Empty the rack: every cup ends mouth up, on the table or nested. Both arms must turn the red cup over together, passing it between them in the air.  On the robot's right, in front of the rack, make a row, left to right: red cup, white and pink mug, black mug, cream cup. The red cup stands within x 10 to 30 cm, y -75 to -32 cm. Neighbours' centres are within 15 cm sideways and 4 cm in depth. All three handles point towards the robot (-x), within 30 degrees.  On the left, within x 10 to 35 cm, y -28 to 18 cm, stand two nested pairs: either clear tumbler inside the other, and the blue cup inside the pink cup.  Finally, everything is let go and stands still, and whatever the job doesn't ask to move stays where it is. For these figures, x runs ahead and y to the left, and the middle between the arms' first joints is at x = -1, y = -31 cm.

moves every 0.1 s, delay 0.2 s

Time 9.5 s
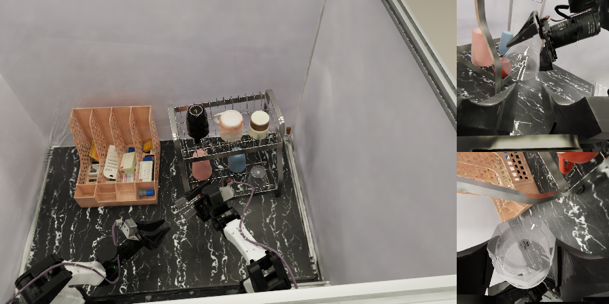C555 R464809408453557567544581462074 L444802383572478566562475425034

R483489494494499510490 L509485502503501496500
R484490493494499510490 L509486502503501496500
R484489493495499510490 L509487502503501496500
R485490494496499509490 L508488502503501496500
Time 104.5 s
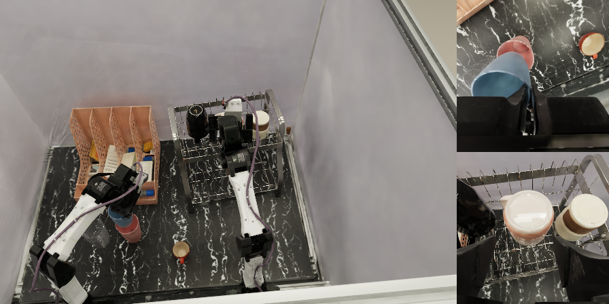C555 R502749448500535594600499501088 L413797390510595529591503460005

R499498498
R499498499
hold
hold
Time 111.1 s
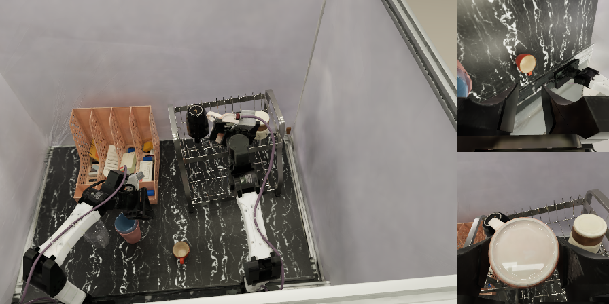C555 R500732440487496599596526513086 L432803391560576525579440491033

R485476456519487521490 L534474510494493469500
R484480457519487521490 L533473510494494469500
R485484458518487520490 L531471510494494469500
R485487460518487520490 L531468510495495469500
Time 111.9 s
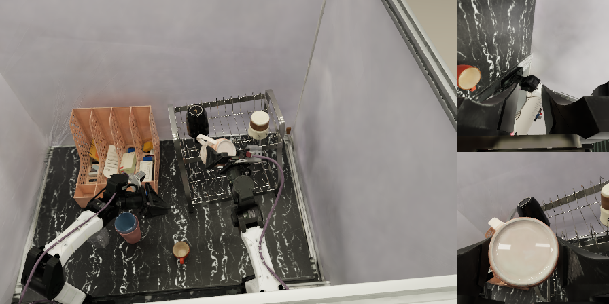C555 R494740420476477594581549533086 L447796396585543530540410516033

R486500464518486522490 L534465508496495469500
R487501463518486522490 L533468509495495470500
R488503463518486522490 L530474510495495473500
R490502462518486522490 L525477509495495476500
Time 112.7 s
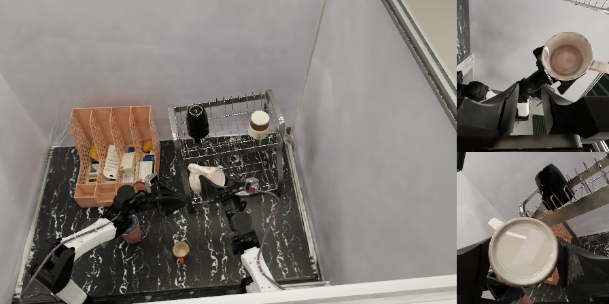C555 R486759407467459585557563553086 L462783398593505536493405530033

R500493474512492515490 L511500503500499495500
R501491477511494514490 L510502503500499497500
R503489480510495513490 L510503502
R502491481509495511490 L510503502
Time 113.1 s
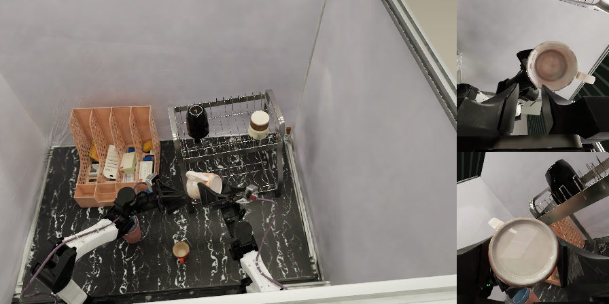C555 R484761402465451580548564560086 L463780398593499537487406531033

R501495484507495510490 L510502502
R501498485506496509490 L510502502
R500499486505495509490 L510502503
R501498486505496509490 L510502503
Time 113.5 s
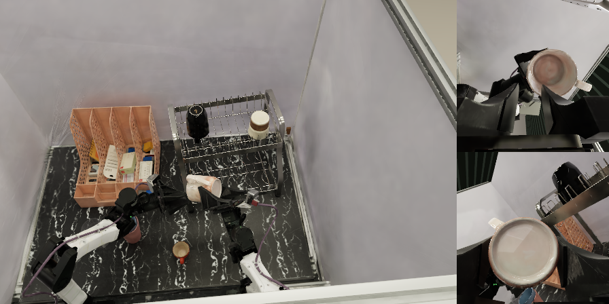C555 R484761399466445577542564564086 L464780398593499537486406532033

R502495488505497508490 L509502503
R502493490505497507490 L508501503
R503493491504498506490 L507500503
R503494492504498506490 L507501503
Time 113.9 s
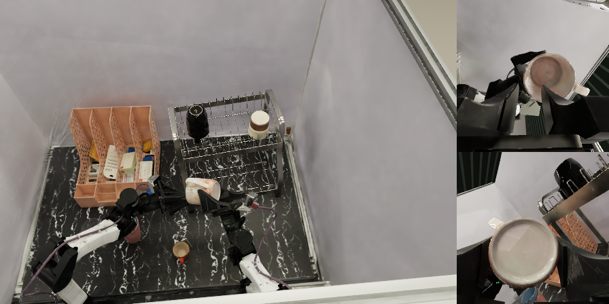C555 R483763398466444575539564566086 L465781397593499537486406532033

R503495492503498505490 L506500503
R502495493503498504490 L504497503
R501495495502498503490 L502493502503499498500
R500496496 L501491501503499498500
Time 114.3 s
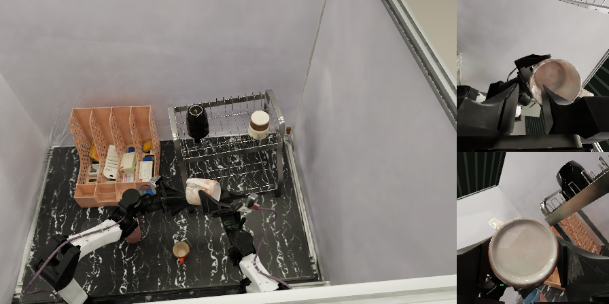C555 R484762397467441574537564567086 L466783398593500538487406533033

R500499498 L500494500
L500498500
R500502501
hold
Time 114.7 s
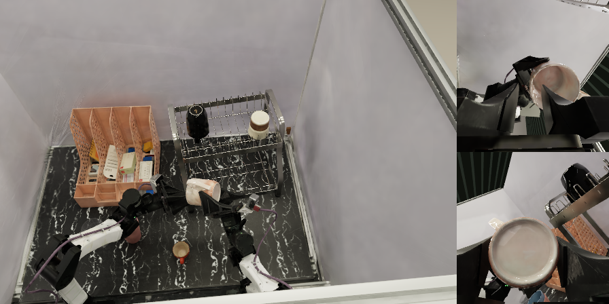C555 R484760395468439572534564569086 L467781398592497538485406530033

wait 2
L506499497499501500500
L512498494498502500500
L517497493
L518499494497502501500
L516505497496500502500
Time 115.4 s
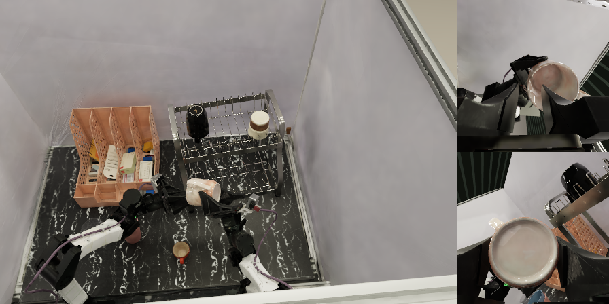C555 R484761395468439572534564569086 L468779397593496537484406529033

L512508500495499503500
L508511502495499503500
L508510502495499503500
L508509502496499503500
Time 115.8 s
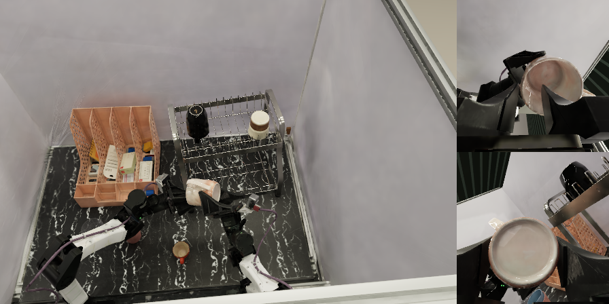C555 R484761396468440573534564568086 L473776395593495536484406528033

R500498499 L510509500496499503500
R500498499 L510508499496500502500
L508509500496500502500
L505510502496500503500
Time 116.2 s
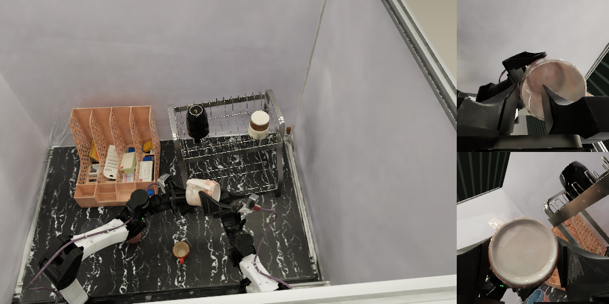C555 R484761396468440573534564568086 L475776395593495536484406529033

L502510502496500503500
L501509502496500502500
L501509502497500502500
L501509502497500502500
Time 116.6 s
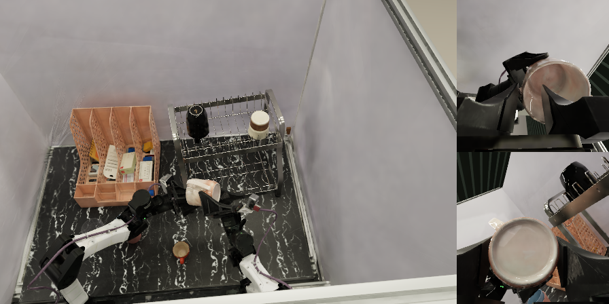C555 R484761396468440573534564568086 L476776395593495536484406529033

L501509502497500502500
L501507501497500502500
L500504500
hold
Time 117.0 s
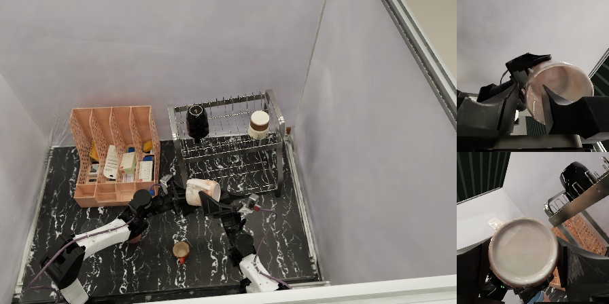C555 R484761396468440573534564568086 L477778395593497536485406531033

hold
hold
hold
L500499500501500499466
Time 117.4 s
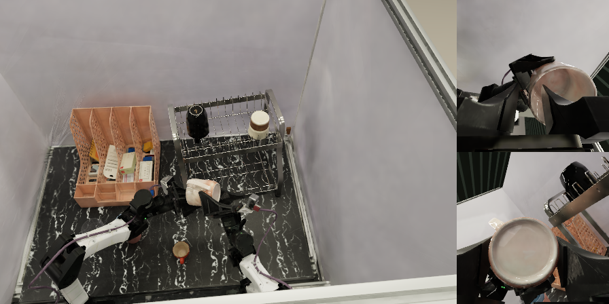C555 R484761396468440573534564568086 L477779395593499536486406532033

L500498500501500499466
L500498500501500499478
L500499499501500500494
L500499499501500500493
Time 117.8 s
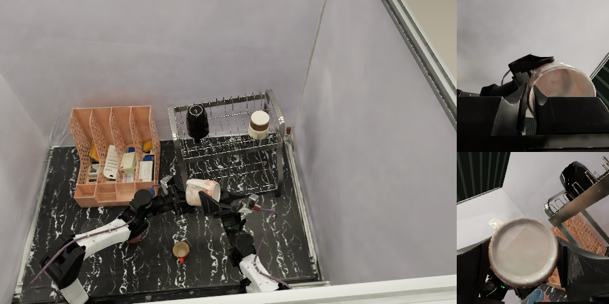C555 R484761396468440573534564568086 L477779395593499537486406532007

L500499499500500500493
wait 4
R500499500501500500514
R500499499
R501500499
hold
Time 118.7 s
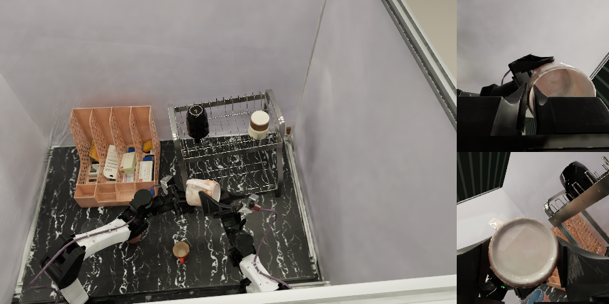C555 R484761396468440573534564569087 L477779395593499537486406532007

R503506494 L496499501
R505511488 L493500502
R509515488497502497500 L485509504504501503493
R512519490495504495500 L477518507506501506493
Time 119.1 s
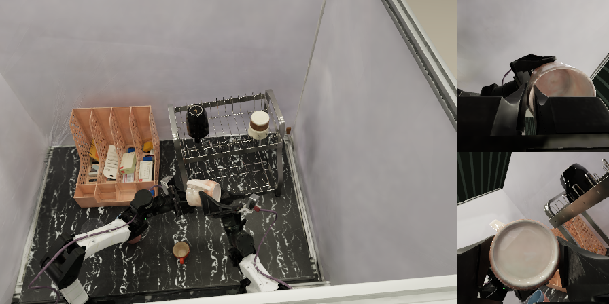C555 R484760395468439572534564569088 L477779394593499536487406533007

R512516506490508490500 L469529511510501510493
R511513520487510487500 L463539516513500514493
R511509532483512484500 L463545516516501517493
R509510541478512481500 L468540505519507517493
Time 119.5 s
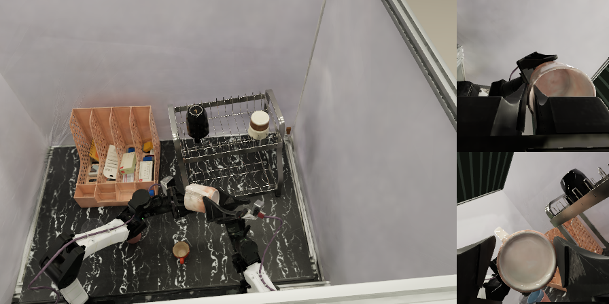C555 R489759391471438573538562568089 L474783393595502530493404528007

R507524547472513478500 L481529492523513516493
R507534550468513477500 L490525486525516516493
R506541551466512477500 L499520484526516516493
R507543550466512477500 L505515487526516516493
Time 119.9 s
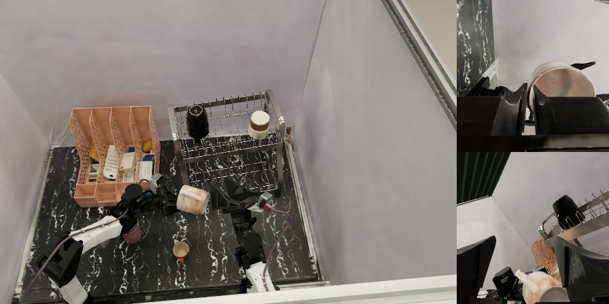C555 R495746395476442578553560560089 L464797399594516532511402516007

R508543547468511478500 L511508490526515515493
R509542544469511479500 L516502490527516514493
R512539541470512480500 L516504490526516515493
R514536538471512481500 L513508492525514516493
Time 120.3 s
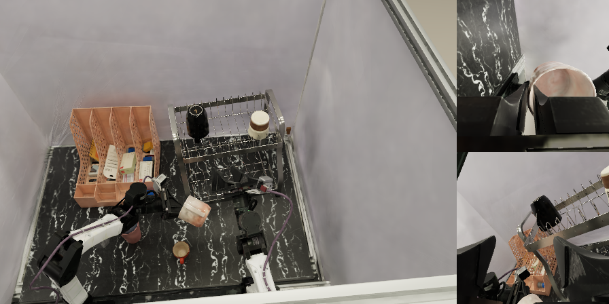C555 R498744406479461590568560542089 L465804396593528525530405494007

R518534536472513481500 L509511495524513516493
R521535535472513481500 L507513496523513516493
R522535533472514481500 L506513496523513516493
R523533530473513482500 L507512497523514516493
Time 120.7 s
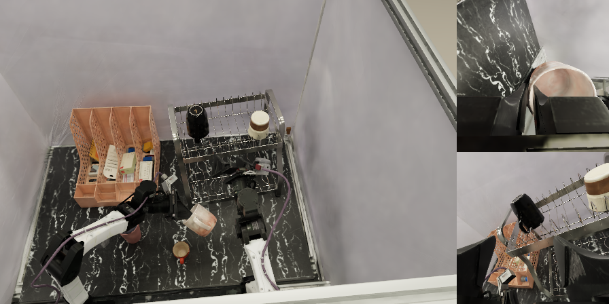C555 R501743417484480597580554525089 L468807393590538520543415470007

R523534528473513482500 L507510497522514516493
R524535527473513482500 L507508497522514516493
R524535526473513482500 L507508498521514516493
R525534525474513482500 L507508497521515517493
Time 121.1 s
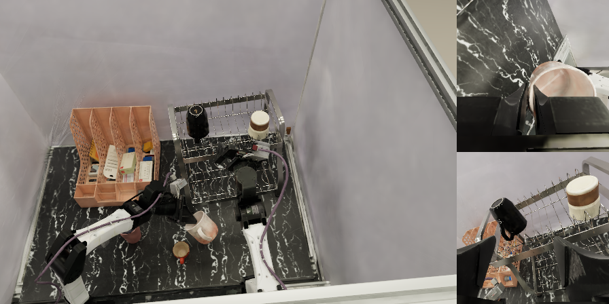C555 R505741425493495600589545509089 L470813391584551518552432449007

R526533525474513483500 L508508498520515517493
R527533524474514483500 L508508499520514517493
R527532524475513483500 L508508499519514517493
R527533523475513483500 L507508500519514518493
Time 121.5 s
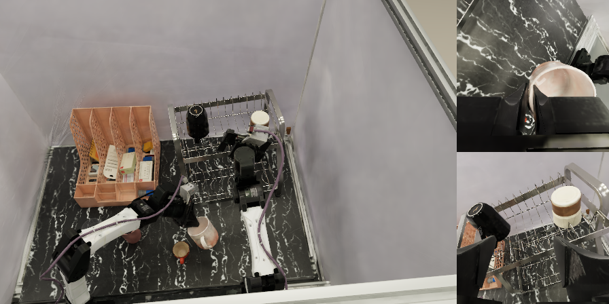C555 R510739433503507600594533495089 L472816390576562518555453431007

R527535523475513483500 L508508500519514518493
R528535522475513483500 L507508500518514518493
R527538520475512484500 L505512500517513517493
R527540517476511486500 L504514501515511515493
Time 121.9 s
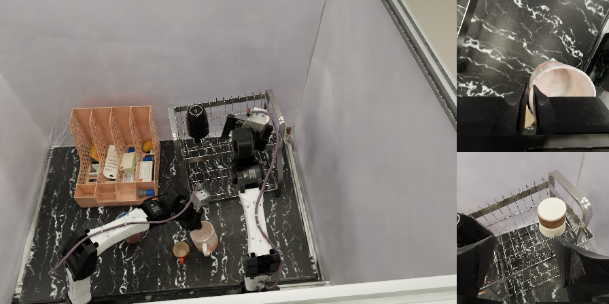C555 R515737441514517598596520482089 L475820389566573521552477418007

R524541512478509488500 L503514502512509512493
R519540506481507491500 L502512504508506507493
R515537502484505493500 L503507505506504503493
R512533500486504495500 L504503506504503500493
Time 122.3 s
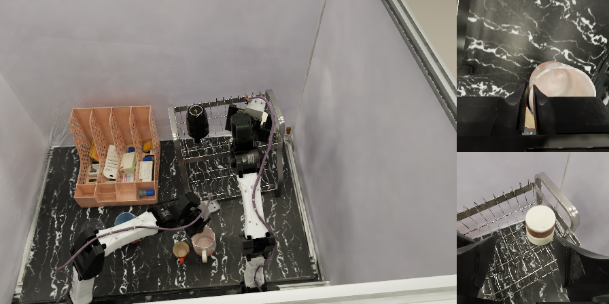C555 R520739448524525594596508473089 L476826388555580524545496411007

R511529502488504496500 L505504504503503498493
R510529503489504497500 L506506502502502498493
R509529504489503497500 L506509502501502498493
R509530504489503497500 L505511501
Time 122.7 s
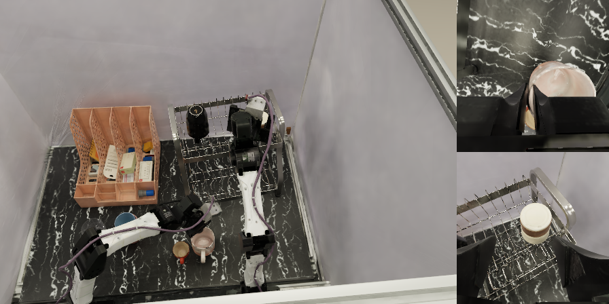C555 R522740448526527593596505472089 L475828389553581526543500410007

R509530504489503497500 L504510500
R508529503489503497500 L504508500
R507529503489503497500 L504505500500502498493
R507528502489503498500 L505503500500502497493
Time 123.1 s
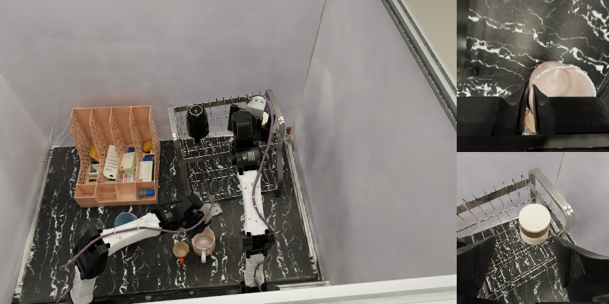C555 R522741449527527592596504471089 L475830389553581526543501410007

R506526502490502498500 L505504500500502498493
R505519500493502499500 L504504500
R503508498496501499500 L504503499
R501502497 L503502499
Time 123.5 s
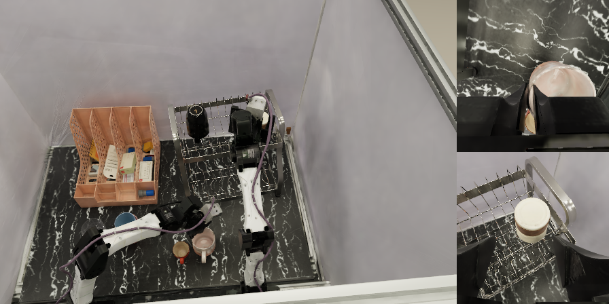C555 R523746450529534590595501470089 L476830389553580526543501410007

R500501498 L502501498
L502500498
R499498500 L501500498
R499498501
